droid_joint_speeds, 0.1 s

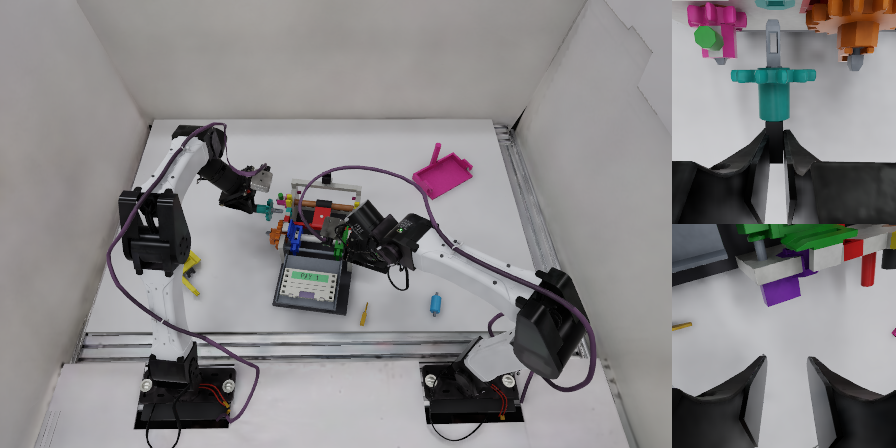R joints 45 82 63 -43 10 -31, 256 -110 131, 44 20 -87, 88 -30 37, 31. L joints -6 126 110 -77 37 94, 411 193 94, -9 -60 -79, -99 15 0, 12. Camera -170 -14 946, 53 -1 -85, -1 -100 0

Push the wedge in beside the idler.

[0.06, -0.01, -0.02, -0.02, 0.04, -0.07, 0.66, 0.00, 0.00, 0.00, 0.00, 0.00, 0.00, 1.00]
